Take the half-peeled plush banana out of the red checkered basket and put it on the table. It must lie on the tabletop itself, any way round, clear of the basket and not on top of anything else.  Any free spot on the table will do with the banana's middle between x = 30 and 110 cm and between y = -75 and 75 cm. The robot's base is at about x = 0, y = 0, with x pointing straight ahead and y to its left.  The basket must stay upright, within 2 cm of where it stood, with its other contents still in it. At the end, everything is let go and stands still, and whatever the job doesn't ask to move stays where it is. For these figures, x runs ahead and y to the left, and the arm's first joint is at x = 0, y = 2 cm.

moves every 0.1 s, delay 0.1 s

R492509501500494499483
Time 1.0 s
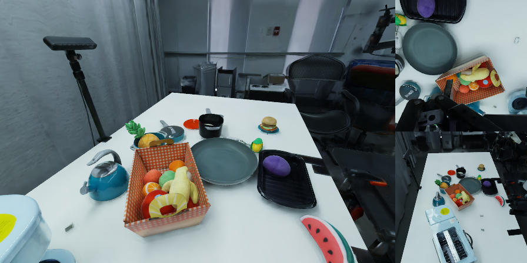C530 R539495318487599509479506402088e667428302

R484518501500487499483
R468536502501476498484
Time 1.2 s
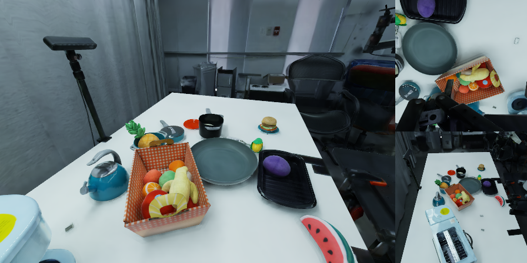C530 R537498317487599508485506401074e665428303

R455550504501467497495
R445562505501460496500
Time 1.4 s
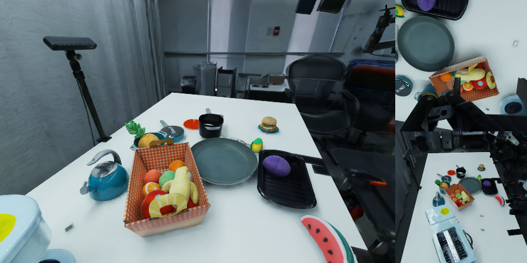C530 R531505317487599506502507400071e659428305

R438567507501456495500
R434567507502453495500
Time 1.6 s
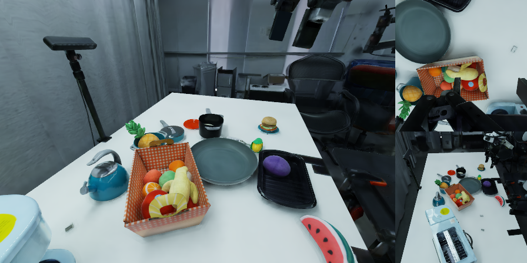C530 R526513318489599504518506402071e652428306

R431565508502452495500
R431566507502452496500
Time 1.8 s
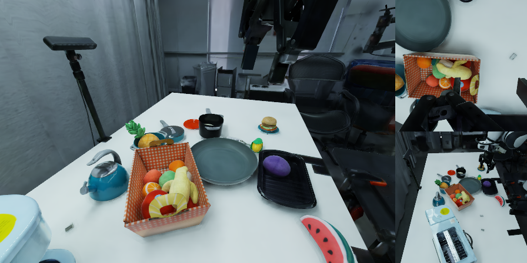C530 R518523319491600502541506409071e641430309

R432567507502452496500
R435569507502452496500
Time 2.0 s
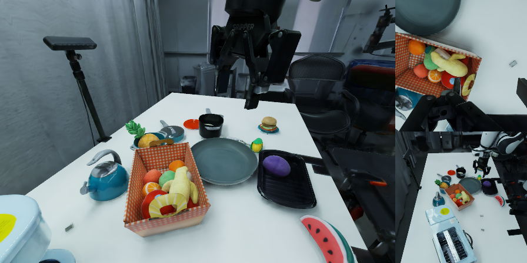C530 R509536319493600500566505425071e627434312

R437571507502452496500
R442572507502454497500
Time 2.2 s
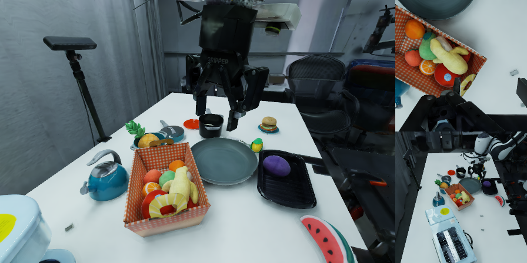C530 R502547320496600500582503443071e617439314

R446572506501455497500
R455565505501461497500
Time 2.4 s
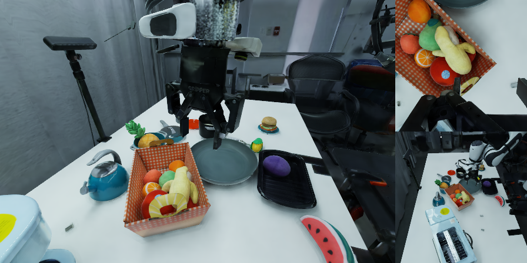C530 R496558320499600500592501462071e608446316

R463557505500465498500
R470543505500473499500
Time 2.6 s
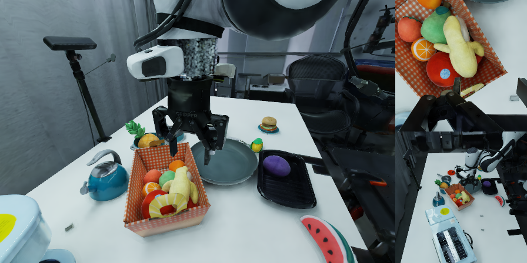C530 R493567321501600500598499478071e601451318

R476531504500479500500
R481516504500487501500
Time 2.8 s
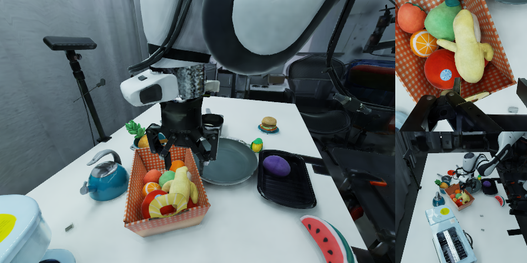C530 R491572321502600500599498486071e599454319

R485505503500492502500
R488499503500496502500
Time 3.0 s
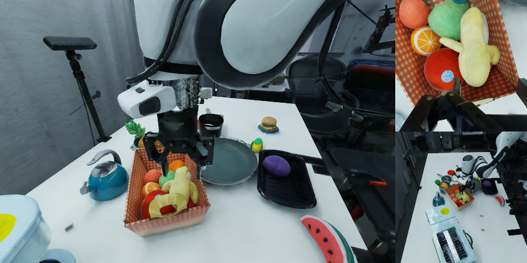C530 R490574321502600500599498490071e597456319

R490497503500497502500
R491498504
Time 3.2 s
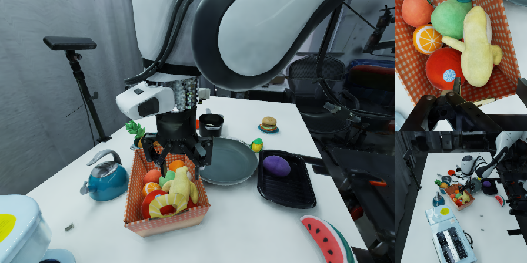C530 R490574321501600500600499491071e597457319

R492499504
R493500503
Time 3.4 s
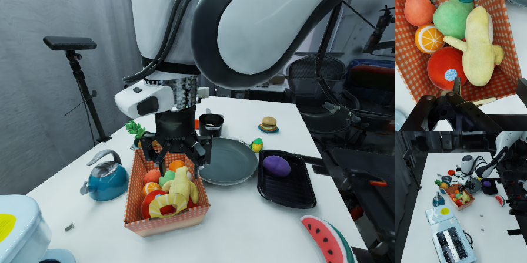C530 R489573321501600500600499492071e597457320

R495501502
R497501500
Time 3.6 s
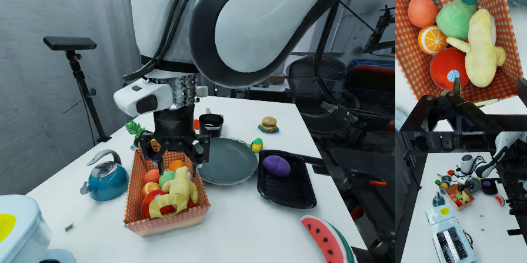C530 R488573322500600500600500493071e597457320

hold
hold
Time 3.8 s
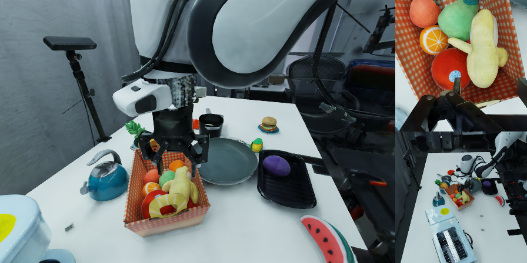C530 R487573322500600500600500493071e596458320

hold
hold
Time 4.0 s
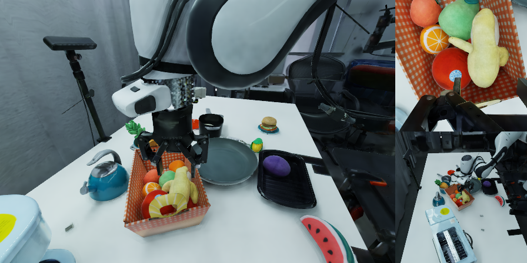C530 R487574322500600500600500493071e596458320

hold
R501513501
R502526501
R502536501
R503542502
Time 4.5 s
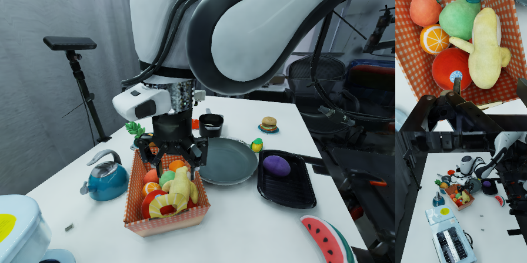C530 R487578322500600500600500493071e595460321

R503538502
R503532503
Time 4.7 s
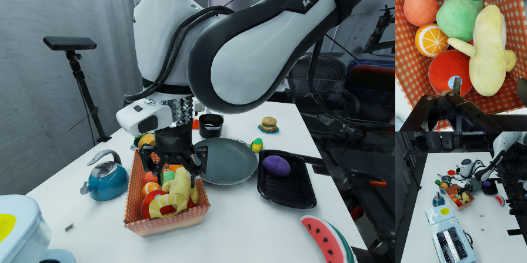C530 R487584322500600499600500494071e593462321

R502522503
R502515503
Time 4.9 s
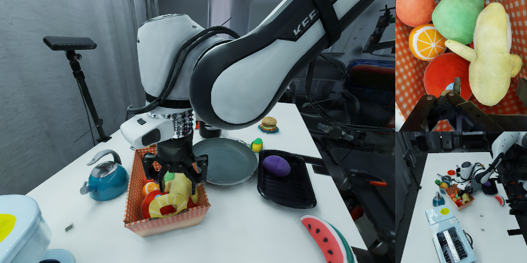C530 R488589322500600499600500494071e591464322

R501508503501501500460
R501503502501501500460
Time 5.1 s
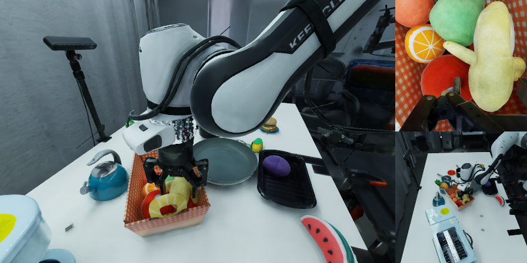C530 R488591322500600499600500494064e591465322

R501501503501501500460
R501500503501501500460
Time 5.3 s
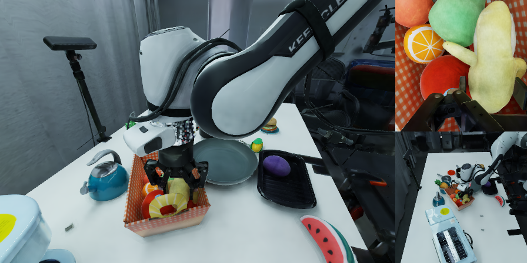C530 R488591322500600499600500494045e591465322

R501500503501501500460
R501500503501501500461
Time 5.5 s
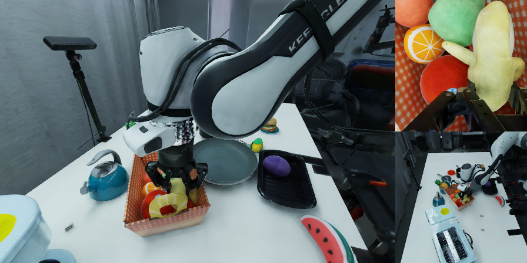C530 R488591322500600499600500494041e591465322

R501500502501501500460
R501500502501501500460
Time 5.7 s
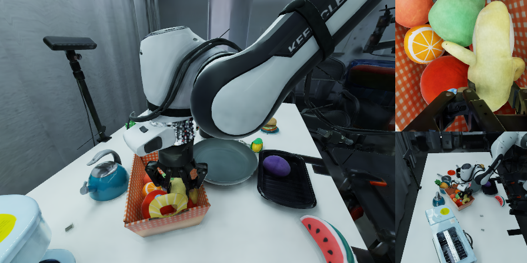C530 R488591322500600499600500494041e591465322

hold
hold
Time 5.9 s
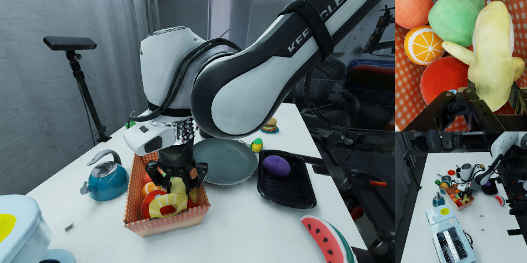C530 R488591322500600499600500494041e591465322

hold
hold
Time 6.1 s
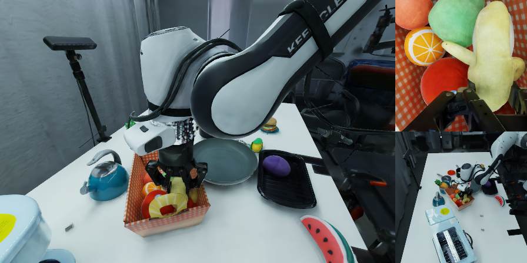C530 R488591322500600499600500493041e591465322

R499490502
R497479504
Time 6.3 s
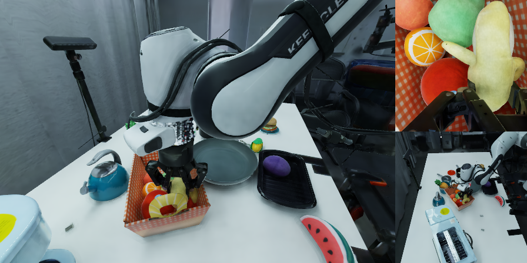C530 R488591322500600500600500493041e591465322

R495459507
R495442509
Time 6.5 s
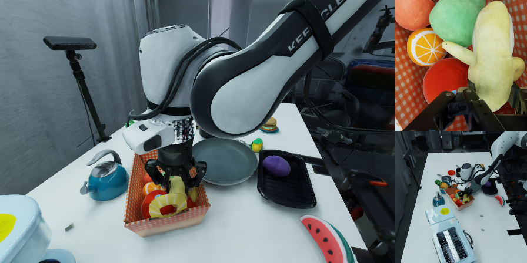C530 R486588323499600500600501493041e591464321

R501426506
R507418502
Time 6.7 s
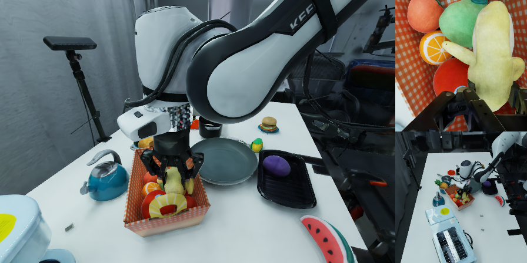C530 R484576326498600502600502492041e594460321

R512422497498499497490
R515429493497499497490
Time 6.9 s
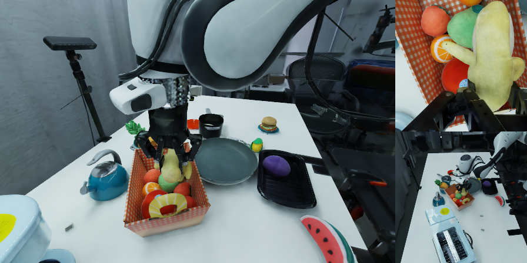C530 R484567326498600503600503492041e597457320

R514453492496499497490
R512474492496499497490
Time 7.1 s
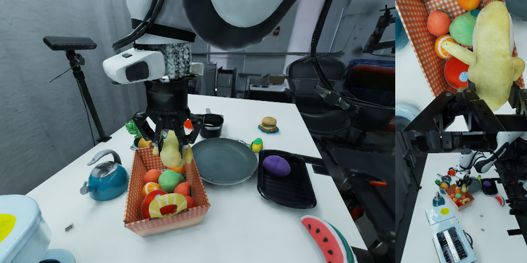C530 R485558326497600504600503492041e600453320

R510491493495498497490
R510499493495498497490
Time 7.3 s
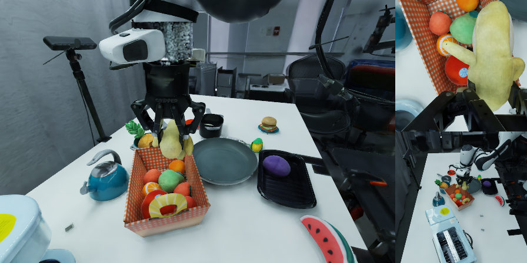C530 R485555326497600504600503492041e601452319

R509500493495498497490
R509500493495498497490
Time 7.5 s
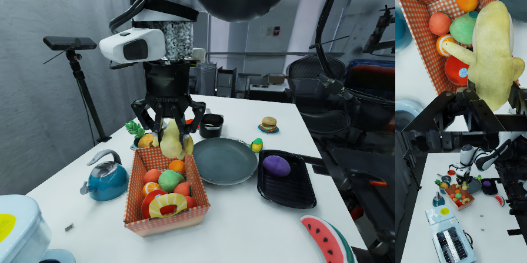C530 R486556326498600504600502492041e601452320

R507499494496498497490
R505499496497499498490
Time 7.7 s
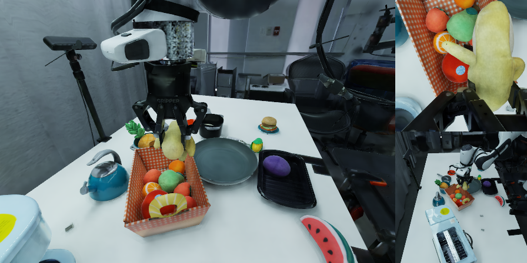C530 R487556325499600501600501493041e601452320

R503499498
R501498499
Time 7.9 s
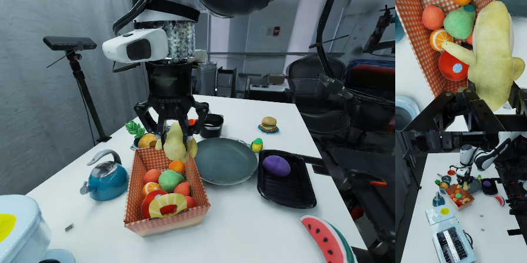C530 R488556324500600500600500493041e601452320

hold
hold
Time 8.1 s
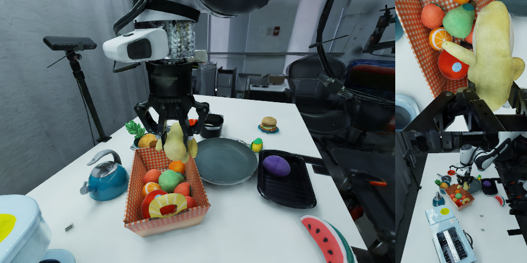C530 R488556324500600499600500493041e601452320

hold
hold
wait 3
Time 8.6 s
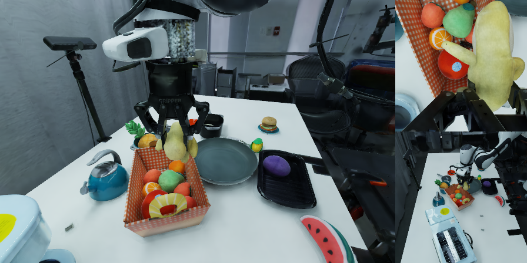C530 R488555324500600499600500493041e602452320

hold
hold
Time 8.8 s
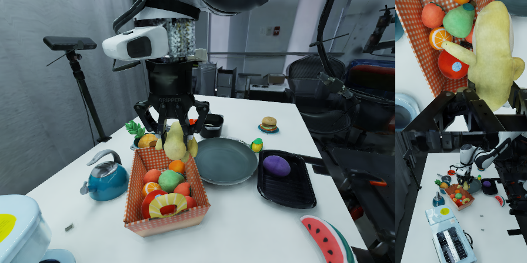C530 R488555324500600500600500493041e602452320

hold
R512501493498500500490
R525501485496500500490
R526501486496500500490
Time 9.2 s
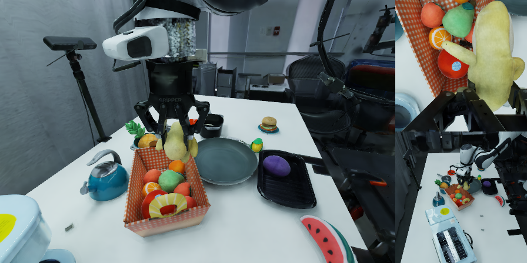C530 R489556323501600498600499493041e603451320

R533499483495500501490
R537499481494500502490
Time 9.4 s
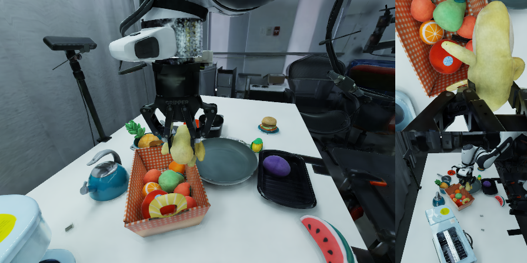C530 R493556320503600495600497493041e605449320

R542500478493500503490
R534501484495500503490
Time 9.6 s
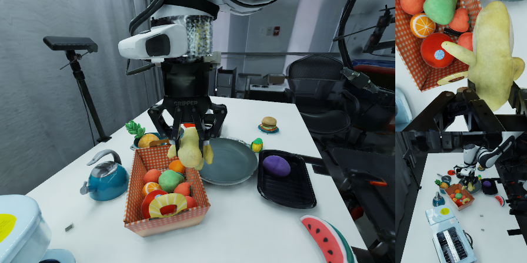C530 R498555316503600491600496493041e608446319

R536501483495500503490
R538501482495500503490
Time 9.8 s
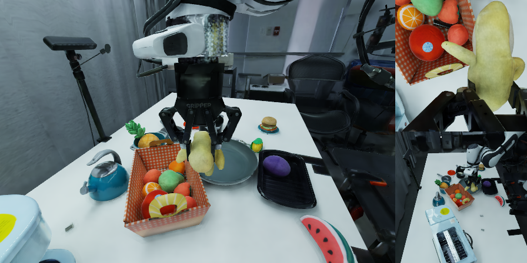C530 R503555314503599488600496493041e612443319

R542502479494500503490
R534502485496500503490
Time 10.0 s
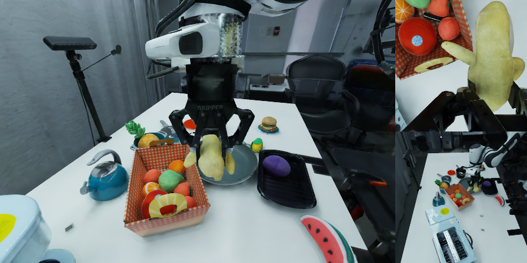C530 R508556310503599485600495493041e615441318

R534508486496500503490
R534515485495500504490
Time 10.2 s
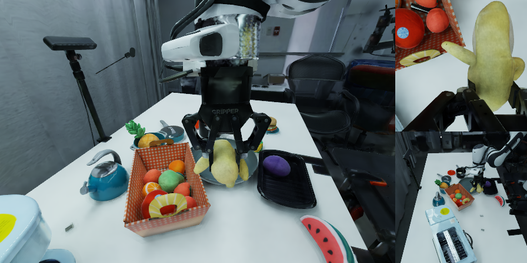C530 R514556306504598481600495493041e619438317

R537522483493500504490
R528518488496500503490
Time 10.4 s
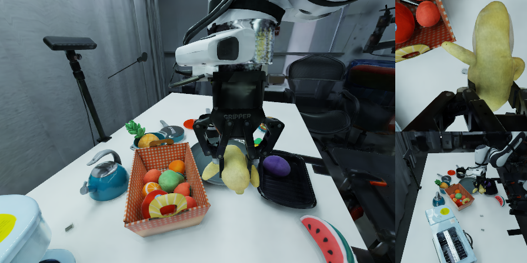C530 R518559304503597478600495493041e621437316

R522525493496500503490
R515531496495500503490
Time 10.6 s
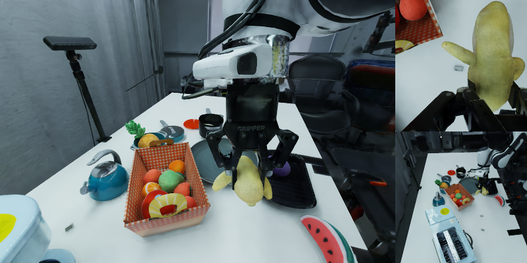C530 R522562302504597475600494493041e622437316

R512540496494501503490
R507548498494501503490
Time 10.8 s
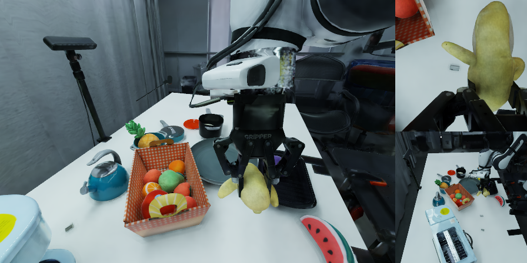C530 R525566301503596472600495493041e621437316

R502553499495501503490
R497548500496500503490
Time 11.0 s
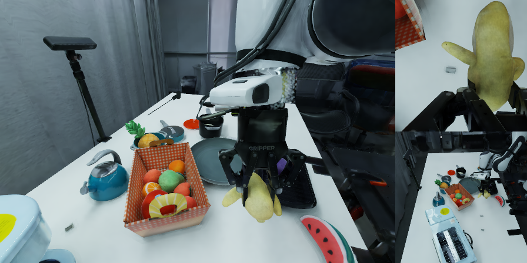C530 R527573300503595469600495493041e619438318

R495547500497500503490
R493546500498500503490
